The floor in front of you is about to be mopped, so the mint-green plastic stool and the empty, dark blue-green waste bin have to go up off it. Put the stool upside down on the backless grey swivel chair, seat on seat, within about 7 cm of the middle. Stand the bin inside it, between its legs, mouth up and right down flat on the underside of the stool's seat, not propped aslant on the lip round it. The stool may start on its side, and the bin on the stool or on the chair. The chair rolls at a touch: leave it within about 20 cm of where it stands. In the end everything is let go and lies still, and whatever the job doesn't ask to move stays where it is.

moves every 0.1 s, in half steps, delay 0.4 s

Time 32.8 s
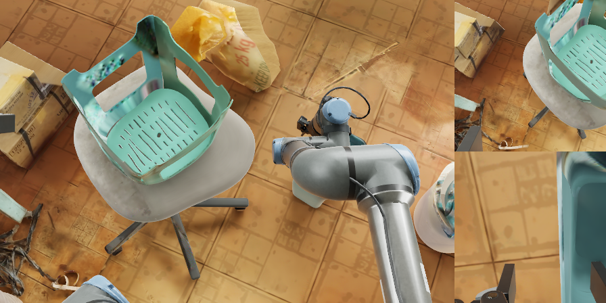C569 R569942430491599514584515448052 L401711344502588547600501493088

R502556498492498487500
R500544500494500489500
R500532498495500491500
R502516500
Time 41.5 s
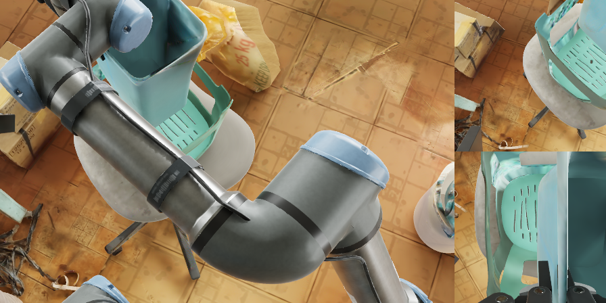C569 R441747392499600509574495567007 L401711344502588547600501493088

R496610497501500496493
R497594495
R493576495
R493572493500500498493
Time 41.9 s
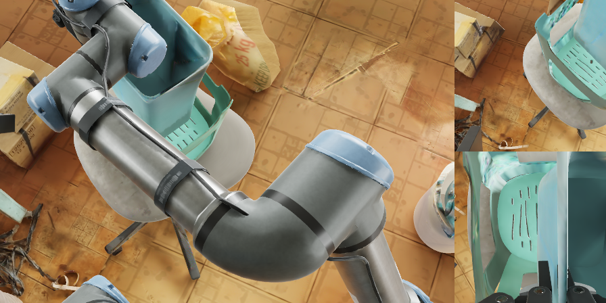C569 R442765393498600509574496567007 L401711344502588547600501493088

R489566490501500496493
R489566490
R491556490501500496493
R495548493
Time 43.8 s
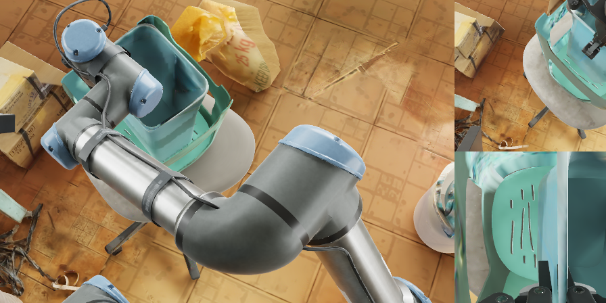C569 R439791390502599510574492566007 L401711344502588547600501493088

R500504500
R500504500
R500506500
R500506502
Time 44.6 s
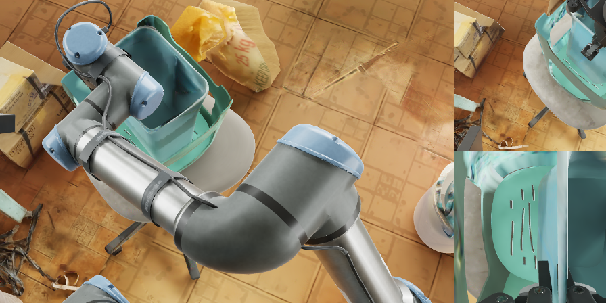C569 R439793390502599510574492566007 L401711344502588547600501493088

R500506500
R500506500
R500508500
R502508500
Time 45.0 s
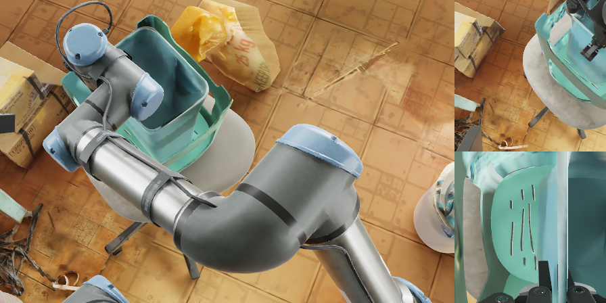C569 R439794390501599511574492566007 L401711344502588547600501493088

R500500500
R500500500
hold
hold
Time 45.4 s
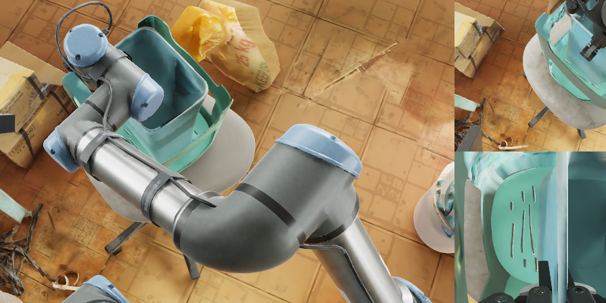C569 R439794390501599511574492566007 L401711344502588547600501493088

hold
hold
R500500500500500500540
R500500500500500500540
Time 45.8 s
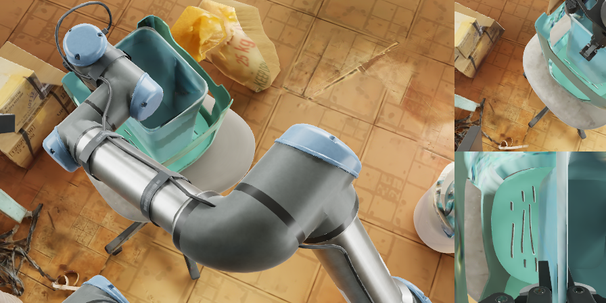C569 R439794390501599511574492566007 L401711344502588547600501493088

R500500500500500500540
R500500500500500500529
R500494500500500500516
R502486500
R504456503
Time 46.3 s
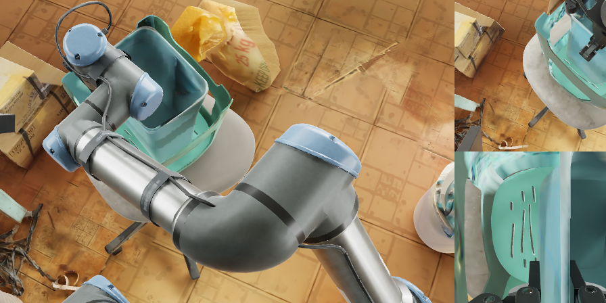C569 R439794390501599511574492566038 L401711344502588547600501493088

R505428505
R517396519
R532386530
R549378545
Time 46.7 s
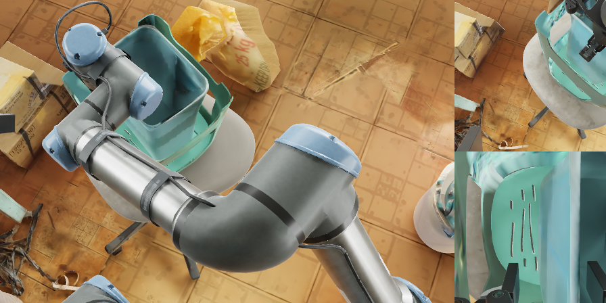C569 R439791390502599510574492566047 L401711344502588547600501493088

R558380550
R560392553
R553402547
R537432533
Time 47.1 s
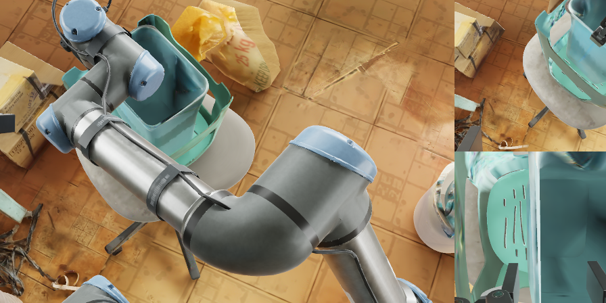C569 R445772396502599510574492566047 L401711344502588547600501493088

R525450522
R512478510
R505486505
hold
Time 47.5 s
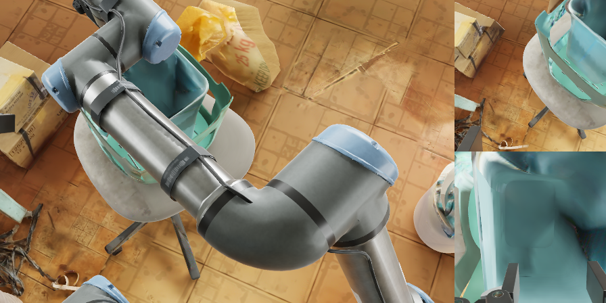C569 R454757403502599510574492566047 L401711344502588547600501493088

hold
hold
hold
hold
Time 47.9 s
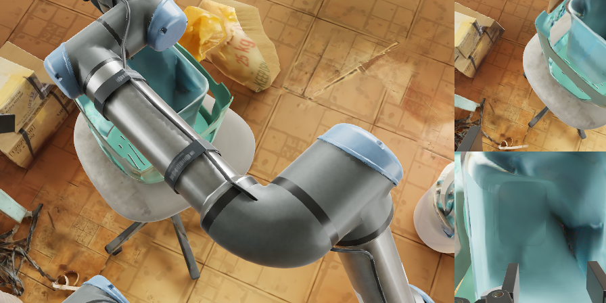C569 R455755404502599510574492566047 L401711344502588547600501493088

hold
hold
hold
hold
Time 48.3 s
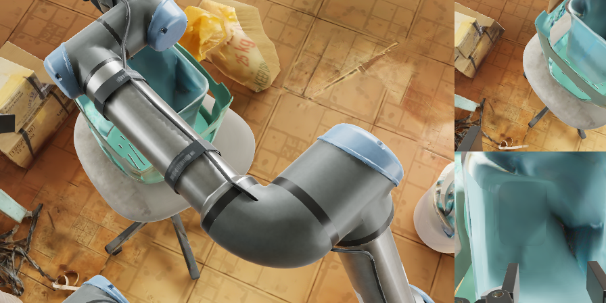C569 R455754404502599510574492566047 L401711344502588547600501493088

hold
hold
hold
hold
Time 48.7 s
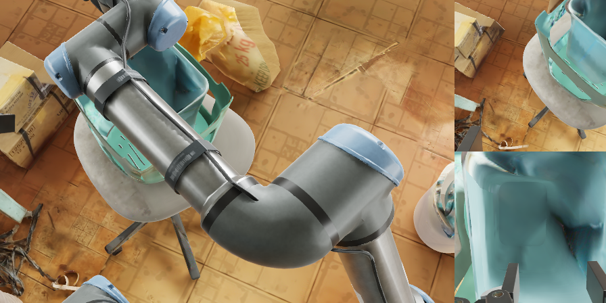C569 R455754404501599511574492566047 L401711344502588547600501493088

done
